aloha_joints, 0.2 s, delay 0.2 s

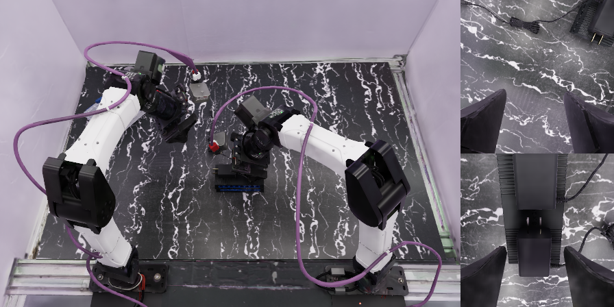R joints 42 109 86 -50 -18 -45, 280 -13 87, 0 41 -91, 100 0 0, 61. L joints -12 99 92 -63 27 50, 351 172 179, 20 -52 -83, -93 -37 0, 61. Camera -171 13 959, 50 3 -87, 1 -100 -3
[-0.212, 1.720, 1.606, -1.097, 0.474, 0.876, 0.71, 0.730, 1.901, 1.507, -0.878, -0.322, -0.783, 0.71]

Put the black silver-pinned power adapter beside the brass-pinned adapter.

[-0.212, 1.720, 1.606, -1.097, 0.474, 0.876, 0.71, 0.677, 1.878, 1.688, -1.090, -0.322, -0.782, 1.00]
